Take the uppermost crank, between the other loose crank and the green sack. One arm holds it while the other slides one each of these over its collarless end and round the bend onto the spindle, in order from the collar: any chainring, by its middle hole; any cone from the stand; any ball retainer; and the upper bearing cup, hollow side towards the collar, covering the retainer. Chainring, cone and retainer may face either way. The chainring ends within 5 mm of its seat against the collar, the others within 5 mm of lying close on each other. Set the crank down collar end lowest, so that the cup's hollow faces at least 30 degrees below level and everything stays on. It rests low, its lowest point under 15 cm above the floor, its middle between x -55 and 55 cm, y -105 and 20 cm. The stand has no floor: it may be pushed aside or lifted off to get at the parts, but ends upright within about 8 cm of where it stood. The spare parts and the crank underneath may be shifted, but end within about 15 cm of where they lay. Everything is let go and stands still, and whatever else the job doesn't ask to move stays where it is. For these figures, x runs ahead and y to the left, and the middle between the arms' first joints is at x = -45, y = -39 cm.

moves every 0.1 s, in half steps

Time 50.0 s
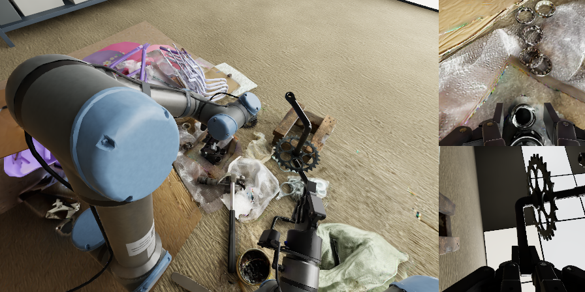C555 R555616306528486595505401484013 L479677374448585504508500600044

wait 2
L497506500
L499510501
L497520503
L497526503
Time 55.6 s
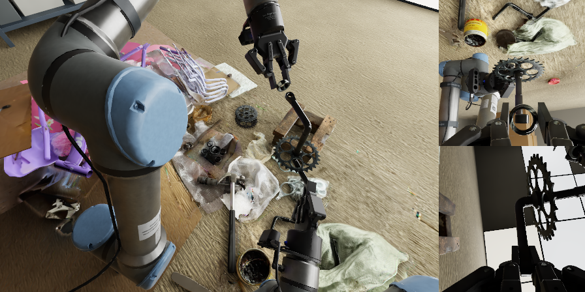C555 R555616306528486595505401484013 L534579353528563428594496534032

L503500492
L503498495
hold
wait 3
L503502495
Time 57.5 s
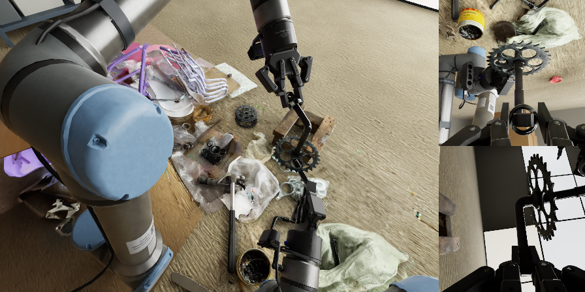C555 R555616306528486595505401484013 L540581338529563428594496534032

L519506446
L517506450
L515506457
L512502468515500505490
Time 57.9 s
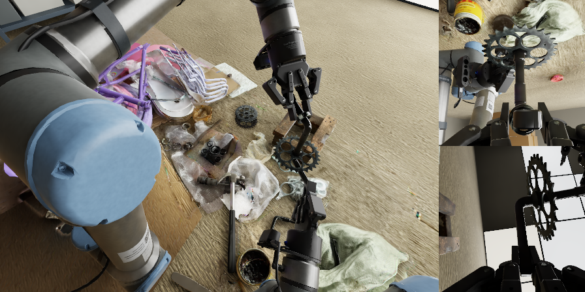C555 R555616306528486595505401484013 L543582330528564428594496534032

L508500476531500510490
L504500486551498519490
L501500489561498520490
L500500492569496524490
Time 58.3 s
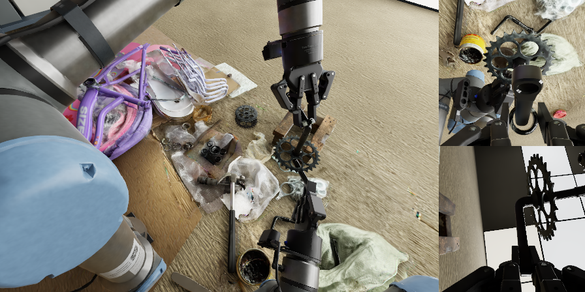C555 R555616306528486595505401484013 L544582327521586453594496533032

L500500494569496524490
L500502494571496525490
L500502494571496525490
L500502494571496525490
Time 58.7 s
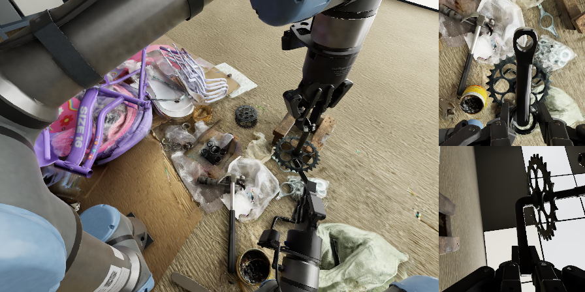C555 R555616306528486595505401484013 L544582326506600496594496534032

L502502496569496524490
L502504496567498524490
L502506496567498524490
L501516499551498519490
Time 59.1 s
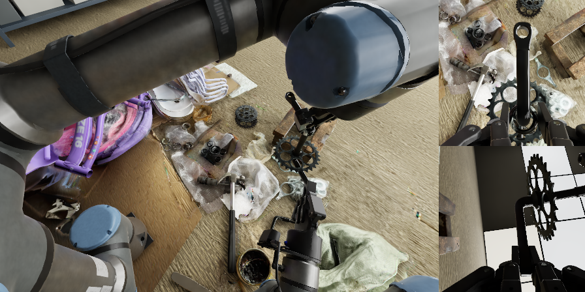C555 R555616306528486595505401484013 L544583325491592538594495533032

L501522499536498513490
L503538500515498505490
L504548499505500503490
L503558500
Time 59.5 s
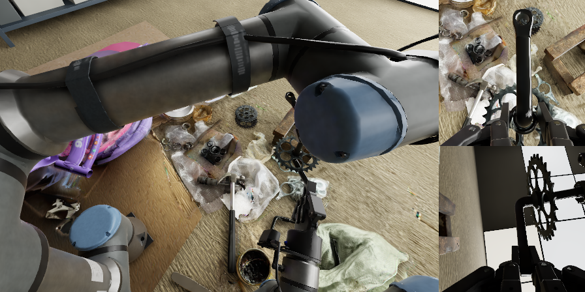C555 R555616306528486595505401484013 L545590325487587548594495533032

L501556499
L501556499
L503550497
L501540499
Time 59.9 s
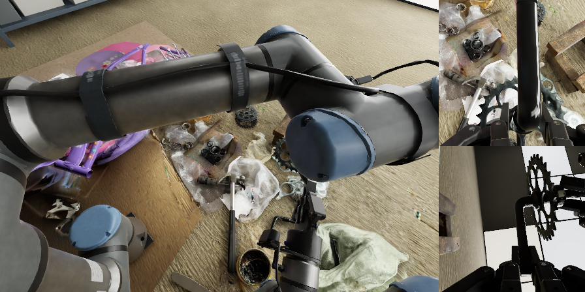C555 R555616306528486595505401484013 L545599325487587548594496533032

L501530499
L501520499
L501514499
L500508500
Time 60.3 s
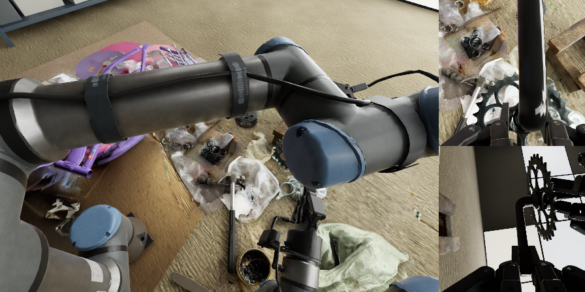C555 R555616306528486595505401484013 L546603325487587548594496533032

L500504500
L500502500500500500514
L500502500500500500508
L500502500500500500508
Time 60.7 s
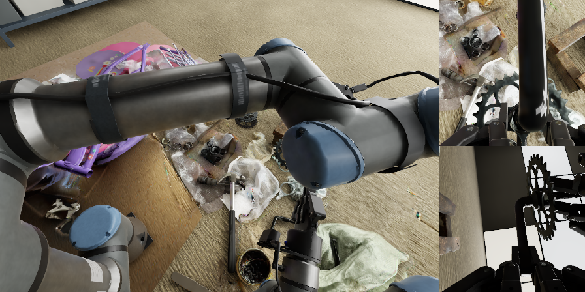C555 R555616306528486595505401484013 L546603325487587548594496533038

L500502500500500500505
hold
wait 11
L500496500
L500492500
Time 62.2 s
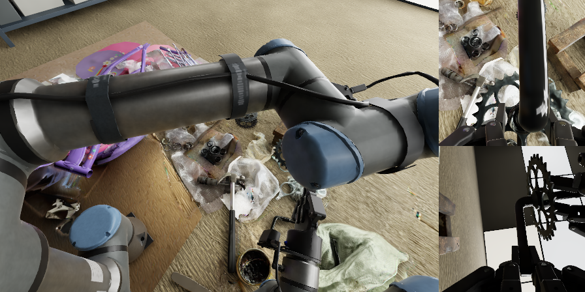C555 R555616306528486595505401484013 L546603325487587548594496533040

L499470501
L499452501
L496422504
L493404504
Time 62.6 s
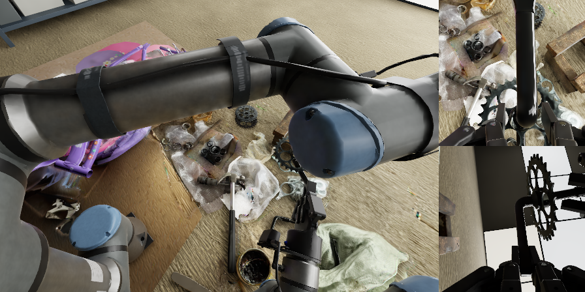C555 R555616306528486595505401484013 L545594325487587548594496533040

L482390510495500497500
L474392513489500497500
L450414528472500493500
L436434536462502491500
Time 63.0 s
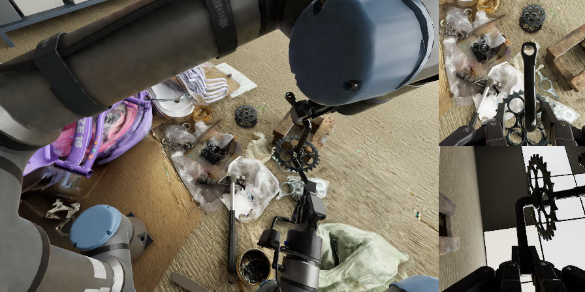C555 R555616306528486595505401484013 L539576328490592538594497533040

L411470550451500487500
L401492554448500487500
L395530559457494490505
L399548558468490494505
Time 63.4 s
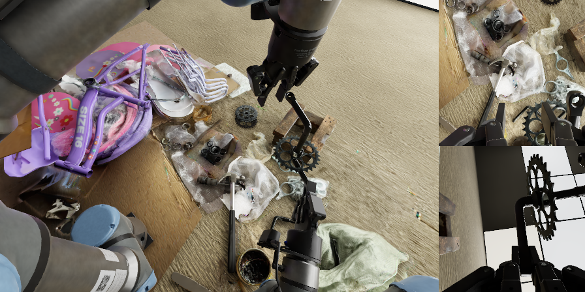C555 R555616306528486595505401484013 L522577338496600509594501535042

L405578553487480501505
L408592553498476504500
L412608549509472510500
L412610552511472512500
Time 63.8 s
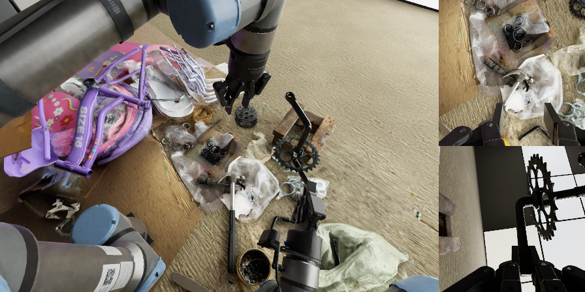C555 R555616306528486595505401484013 L505595348491599507587504549044

L414612550513472512500
L415612552513472512500
L414612550513470512500
L414614550512470513500
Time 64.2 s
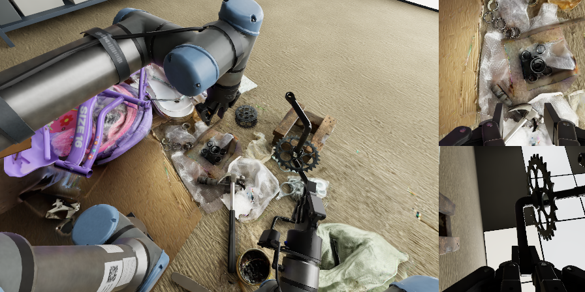C555 R555616306528486595505401484013 L490616357482598512576506564044

L414614550513470512500
L416614550513472512500
L414614550513472512500
L414614550512472513500
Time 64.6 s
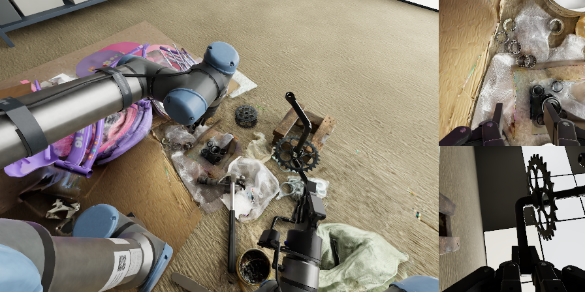C555 R555616306528486595505401484013 L474637366472595516563506578044

L414614550512470513500
L415614549512470513500
L415614549513470512500
L415614549513472512500
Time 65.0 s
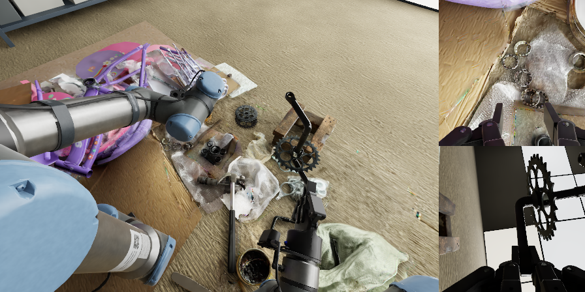C555 R555616306528486595505401484013 L459658375461590517547503588044

L424610544511474512500
L433604539508478509500
L453586526505484506500
L465570518504488504500
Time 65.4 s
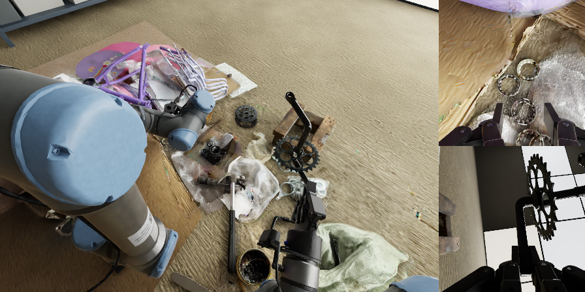C555 R555616306528486595505401484013 L448676381454587516535501594044

L484544509503494503500
L491528505
L499510501
L497504500
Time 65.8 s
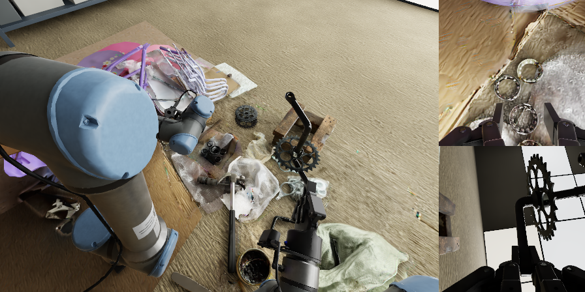C555 R555616306528486595505401484013 L446681382453587516533500594044

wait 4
L499504501
L500506503
L501516501
L501520501
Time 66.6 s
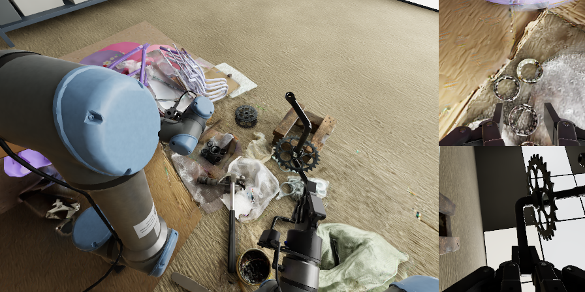C555 R555616306528486595505401484013 L446683382453587516533500594044

L501524501
L501522499
L501518499
L501514499
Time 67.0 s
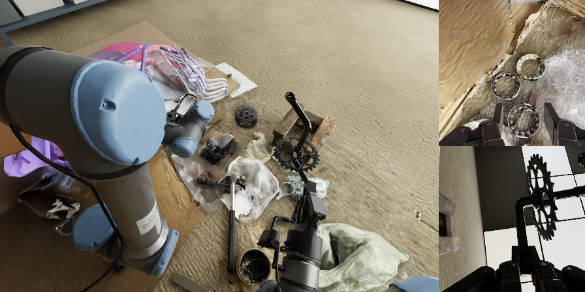C555 R555616306528486595505401484013 L446687383453587516533500594044

L500510500
L501508499
L501504499
hold
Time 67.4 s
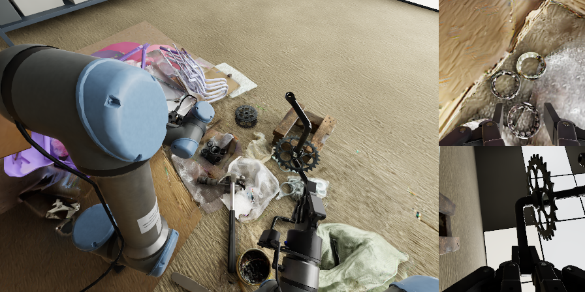C555 R555616306528486595505401484013 L446688383453587516533500594044

L500502500500500500460
L500502500500500500460
L500500500500500500460
L500500500500500500465
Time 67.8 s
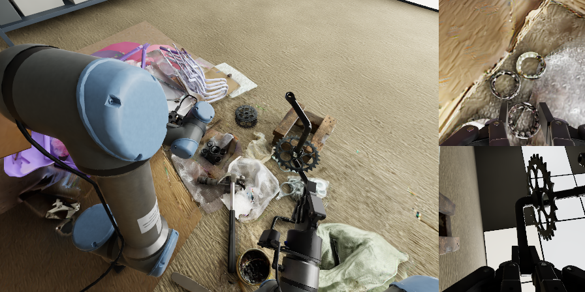C555 R555616306528486595505401484013 L446688383453587516533500594034

L500500500500500500465
L500500500500500500465
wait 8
L500498500
L500494500
L500484500
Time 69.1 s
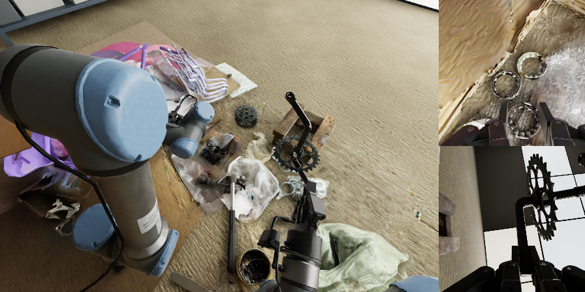C555 R555616306528486595505401484013 L446687382453587516533500594034

L501474501
L511460501499502499490
L518452500496504496490
L541440498489508488490
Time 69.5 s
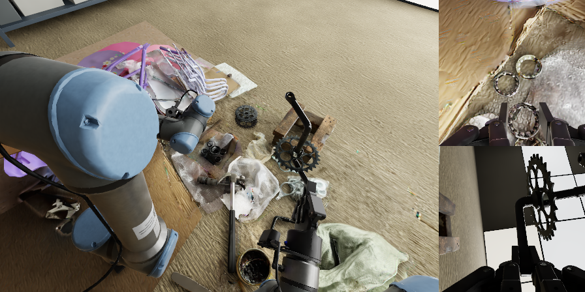C555 R555616306528486595505401484013 L448680382455588515535502594034

L554434497485512484490
L578428495480516478490
L590428490476518473490
L608426486471522467490
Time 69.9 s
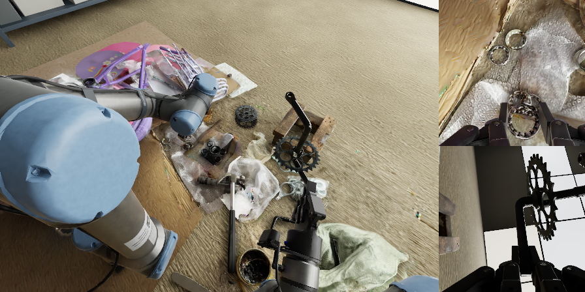C555 R555616306528486595505401484013 L463668380469595506544509589034

L616426483468524464490
L619422480468526464490
L616418477467526466490
L611410474468524467490
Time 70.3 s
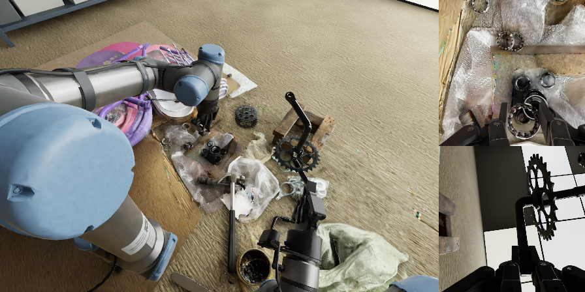C555 R555616306528486595505401484013 L484653376491599488561515578034

L606408472468524467490
L599402470471522467490
L595400471471524467490
L591394470471522467490
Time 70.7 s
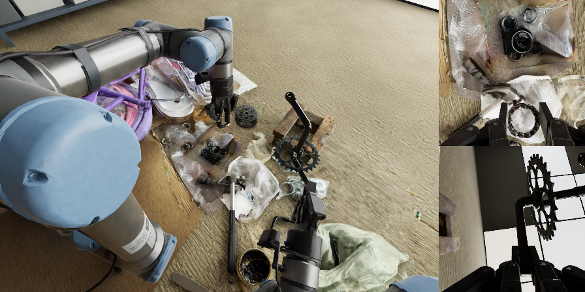C555 R555616306528486595505401484013 L502635371508595469574515565034

L587392471469522469490
L580386469471522470490
L575384470471522470490
L570380470472522469490
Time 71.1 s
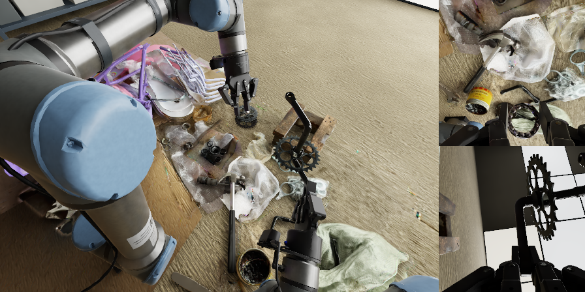C555 R555616306528486595505401484013 L517614365520584450585510551034

L567378473472520469490
L560378474473520470490
L555380475473518473490
L548398473479516476490
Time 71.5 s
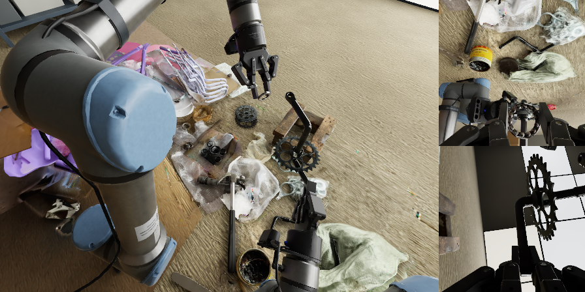C555 R555616306528486595505401484013 L527592360527570434592502540034

L544412471481514479490
L534438469487512485490
L529452472489508488490
L518476476495504494490
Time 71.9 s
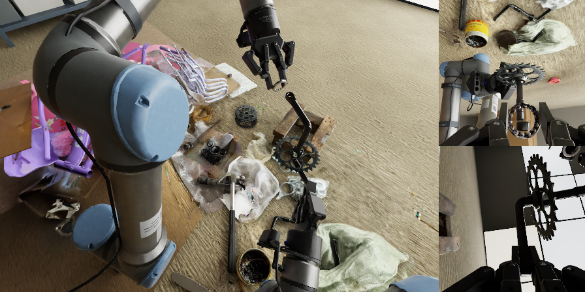C555 R555616306528486595505401484013 L533580355529561426594496533034

L514488480
L508498485
L505498488
L503498495
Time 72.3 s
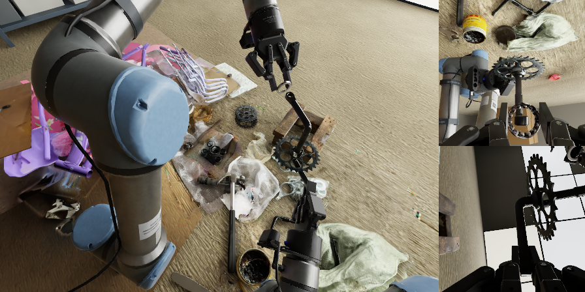C555 R555616306528486595505401484013 L535580352529560426594496533034

hold
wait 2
L502500496
L502500493
L504500486
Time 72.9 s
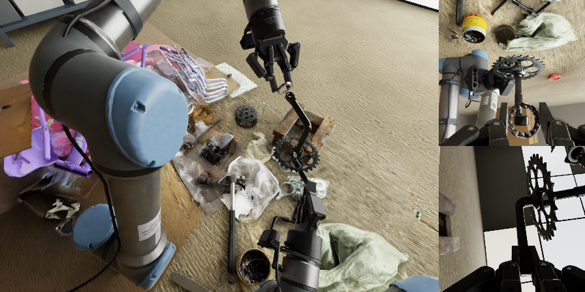C555 R555616306528486595505401484013 L535580351529561426594496533034

L505500482
L508502476
L509502474
L509502474
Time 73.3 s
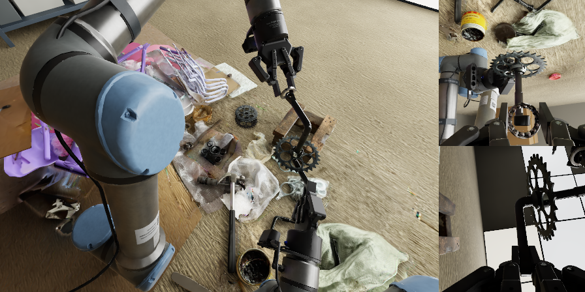C555 R555616306528486595505401484013 L537580347529561426594496533034

L509502474
L510504469
L512504462
L517506453
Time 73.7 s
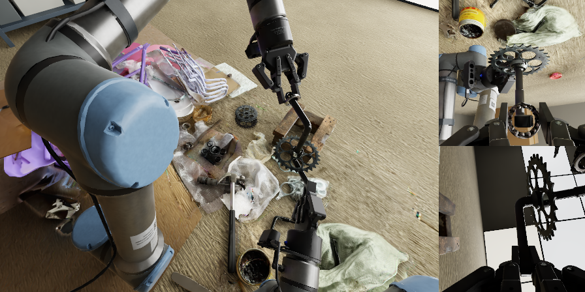C555 R555616306528486595505401484013 L539581341529561426594496533034

L519506449
L520506444
L519506446
L517506453503500500490
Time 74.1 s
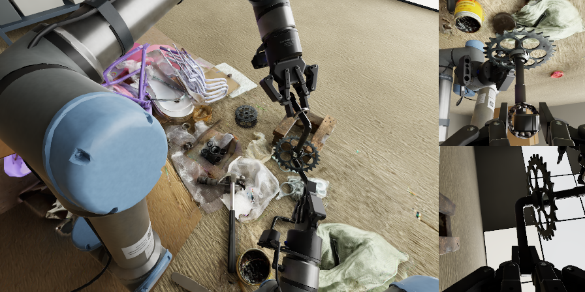C555 R555616306528486595505401484013 L542582332529561426594495533034

L512504462507498502490
L508502476526498509490
L504500483544498517490
L502498490562498522490
